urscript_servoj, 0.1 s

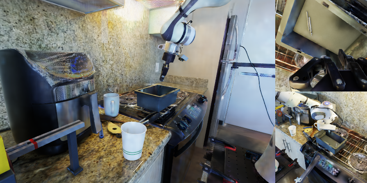R joints 4 9 -33 -120 19 136 -69, 547 -268 185, 23 5 -97, -44 90 -6, 23. Camera 205 535 319, 53 -81 -25, -83 -55 3
servoj([0.0653, 0.1539, -0.5793, -2.1010, 0.3308, 2.3804, -1.2017])
rq_move(186)

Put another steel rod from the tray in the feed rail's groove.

servoj([-0.0465, 0.2846, -0.5691, -1.9322, 0.4602, 2.2845, -1.4075])
rq_move(187)
